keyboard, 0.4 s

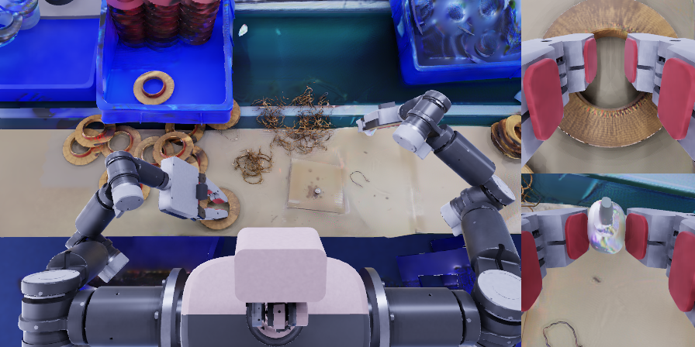R 348 1116 589, -6 93 36, 99 0 16, 28. L -120 1179 337, 47 88 1, 1 0 -100, 39. Camera 1194, 0 93 36, 100 0 0

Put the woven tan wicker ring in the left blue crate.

R> x1 L> a1 r20 z35
